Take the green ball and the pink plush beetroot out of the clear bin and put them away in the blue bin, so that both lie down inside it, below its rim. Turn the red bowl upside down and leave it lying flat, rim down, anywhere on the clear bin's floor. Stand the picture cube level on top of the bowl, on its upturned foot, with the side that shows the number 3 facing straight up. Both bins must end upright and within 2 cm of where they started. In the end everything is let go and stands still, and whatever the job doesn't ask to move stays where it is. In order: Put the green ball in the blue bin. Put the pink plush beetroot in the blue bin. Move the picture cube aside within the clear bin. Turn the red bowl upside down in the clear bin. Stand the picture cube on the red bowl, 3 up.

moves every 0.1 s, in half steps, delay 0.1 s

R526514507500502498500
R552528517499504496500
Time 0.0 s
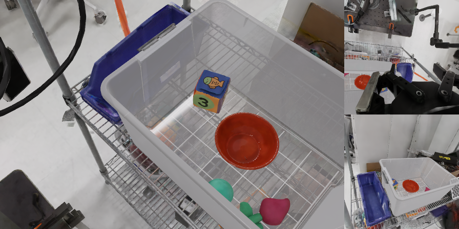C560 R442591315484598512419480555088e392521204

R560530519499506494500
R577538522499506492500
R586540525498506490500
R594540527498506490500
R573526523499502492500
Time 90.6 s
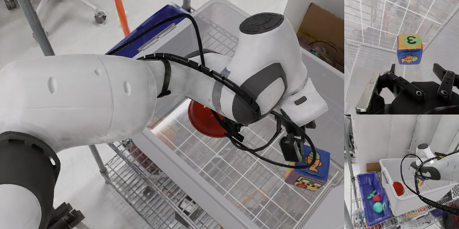C560 R577675330546587480541500591088e451589279

hold
R496502503
R496502503
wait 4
R502520500500498500500
R508540497
R513558494
R519568494
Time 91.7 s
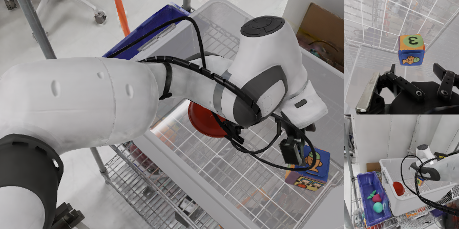C560 R577678329545587478541501591088e452590279

R522552498
R525546504506496499500
R524540508506496499500
R522536510508496499500
R520530509506498499500
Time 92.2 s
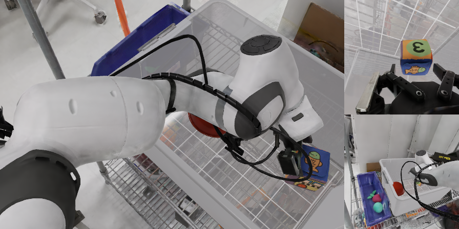C560 R579687327545586477541503591088e454597278

R518526509506498499500
R518524509506498499500
R516522507506498499500
R513522506506498499500
R513520504506498501500
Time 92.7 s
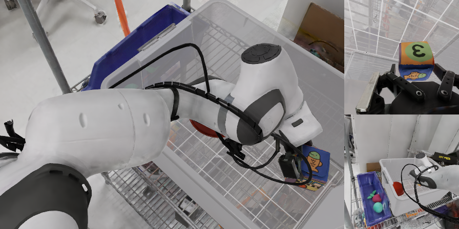C560 R580692327545586477541503591088e456602276

R513520506506498501500
R513514506506498501500
R511508506
R509504506
R507502507
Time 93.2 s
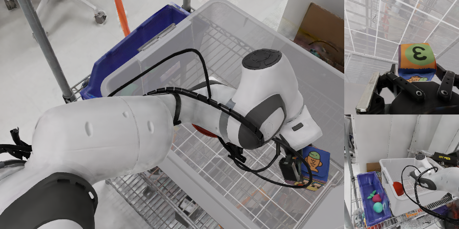C560 R581694327546586478540502592088e458605275

R505502505
R505502503
R504502501504500501460
R504502501502500500460
R502502502502500500460
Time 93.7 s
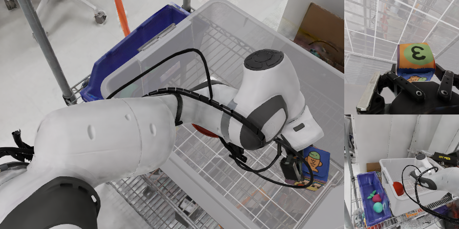C560 R582694328545587479540501592081e458606274

R500502502502500500460
R498504502500500500460
R498504502500500500460
R498504502500500500460
hold
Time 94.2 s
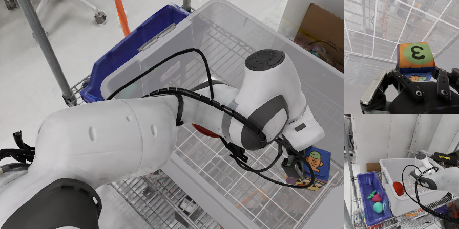C560 R582694328545587480540500592070e459606274

hold
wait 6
R496470501505502503490
R493440505510504508490
R479430516520510519490
R464426523528516529490
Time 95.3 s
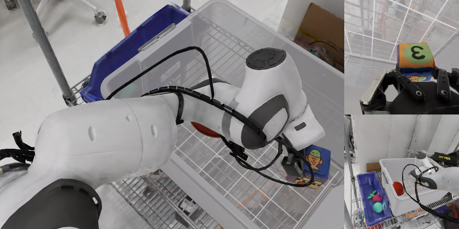C560 R582693330545588482542498591070e459605274

R446434528533518537490
R439444534536518540490
R434454537536518540490
R430462539534518541490
R428466540534518541490
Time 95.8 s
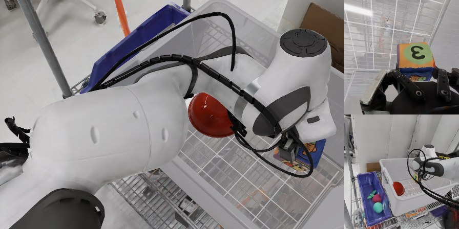C560 R575684337525597498555487582070e461597272

R428468542534518541490
R429466544534520541490
R429464544534522543490
R427464546532524543490
R427462546532524543490
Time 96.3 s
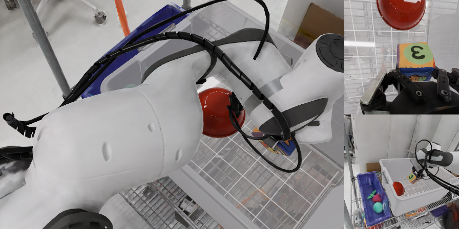C560 R564681346503598519569484571070e464594268

R427462546532522543490
R425464546532522543490
R425464544530522543490
R422466543529522546490
R418466543529520546490
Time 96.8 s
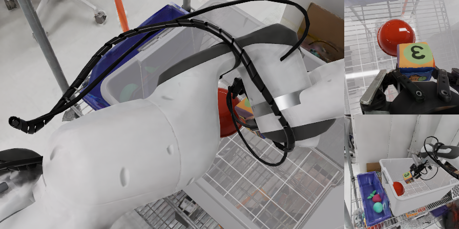C560 R554677356484589542582488556070e466592265

R418466541529520546490
R418468539527518546490
R415470538527518548490
R417474537527516548490
R419478537527516548490
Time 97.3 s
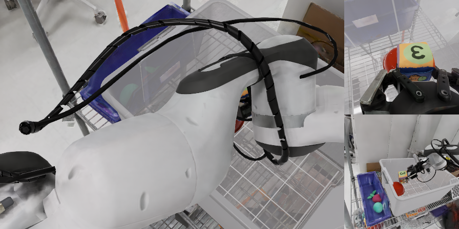C560 R544674366469571563590501543070e468591263

R428500527522514543490
R438516519519510537490
R451524511511506526490
R462530505505502517490
R470528503502498510490
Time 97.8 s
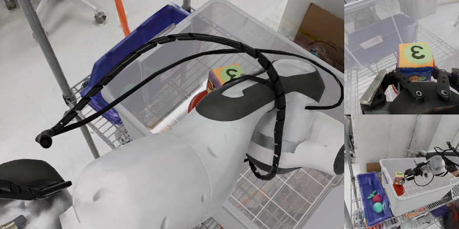C560 R537675370462553575592515536070e470593260

R474524503501496506490
R476520504
R481512506
R483512507
R483514507
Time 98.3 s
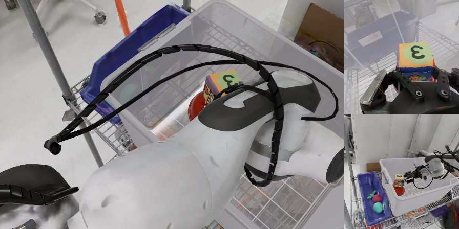C560 R536680370461552576592518535070e470596260

R483516507
R483516505
R483510507
R483506507
R483502507
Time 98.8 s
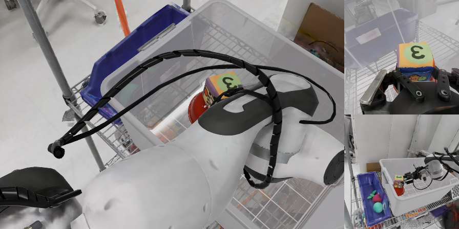C560 R536682370461552576592518535070e470598260

R483502505
R483502505
R485502505
R488502502
R492502501
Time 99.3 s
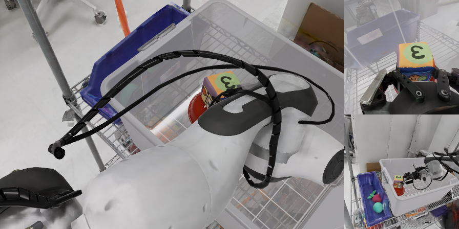C560 R534682371459551576591519537070e470599260

R496502501
hold
hold
hold
hold
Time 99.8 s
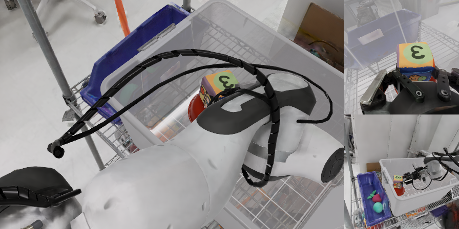C560 R533682371459551576591518537070e470599261

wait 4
R500502498498500498519
R500502498498500498519
R500500498498500498519
R500500498498500498513
hold
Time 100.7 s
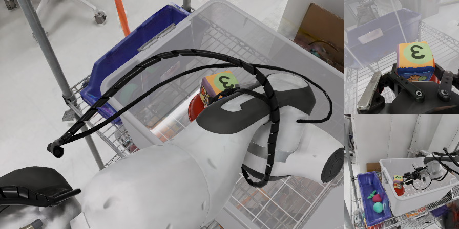C560 R534683371459551575591518537086e470599261

hold
hold
hold
hold
hold
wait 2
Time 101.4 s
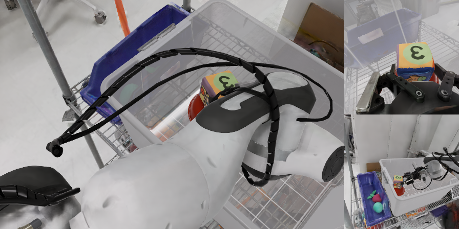C560 R534682371459552575591518538088e470598261

R500488500
R502472500
R506452501496502499500
R510440500494502499500
R512430498487502496500
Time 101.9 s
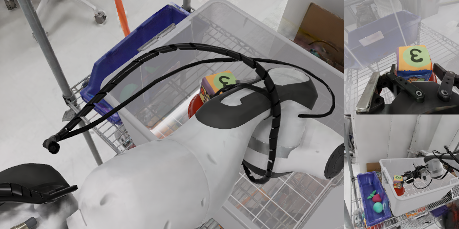C560 R535679371460552575591517537088e470595261

R511424496483502495500
R513420492472502489500
R514420487465502486500
R512428486460502483500
R510438486458502483500
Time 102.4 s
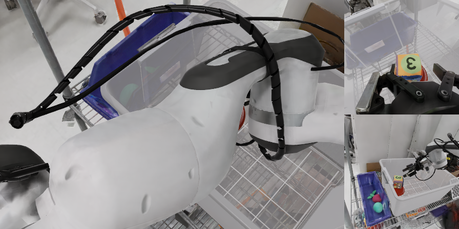C560 R539664370465565567593514535088e467585262

R507452484458502481500
R507464482456502484500
R502480487470502489500
R497492494483500497500
R494502499492500503500
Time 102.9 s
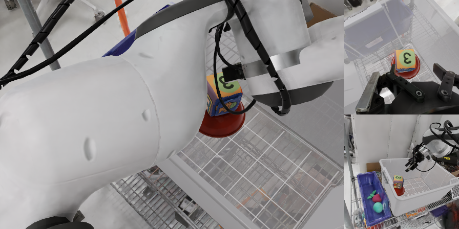C560 R541654367476584549595509531088e462577266

R493508497495500505500
R494508499497500507500
R490508502497498507500
R493506505
R499506506
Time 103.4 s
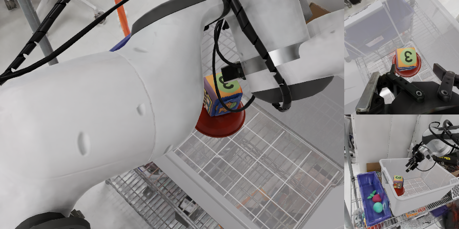C560 R541654366475585547595511531088e461577266

R503504508
R505504505
R505502503
hold
hold
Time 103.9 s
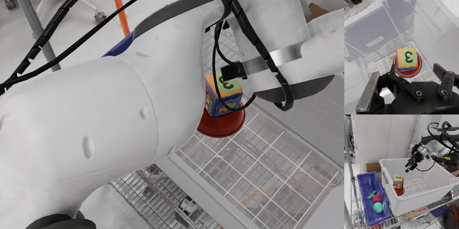C560 R540655367474585546594512531088e462579267

hold
hold
hold
hold
hold
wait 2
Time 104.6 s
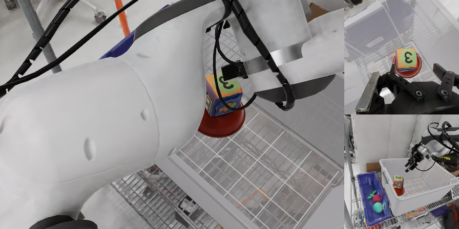C560 R541655367474585547594512531088e462580267

hold
hold
hold
hold
hold
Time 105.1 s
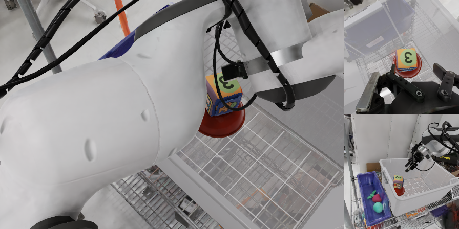C560 R541655367474584547594512531088e462580267

hold
hold
hold
hold
hold
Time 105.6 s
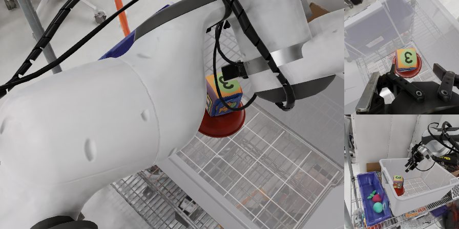C560 R541655367474584547594512531088e462580267

done
